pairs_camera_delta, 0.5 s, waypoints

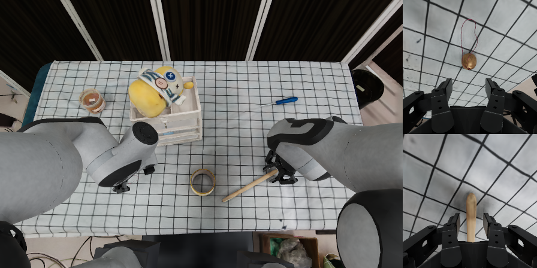R 253 147 850, -33 51 79, 48 81 -33, 35. L -298 160 797, -50 50 71, 37 86 -34, 49. Camera 870, 1 -37 -93

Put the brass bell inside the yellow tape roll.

R: position x=+2 y=-12 z=-37 rotation rx=+0.0 ry=+0.0 rz=+0.1 grip=+1 | L: position x=+0 y=+9 z=+16 rotation rx=+0.1 ry=+0.0 rz=+0.1 grip=-1
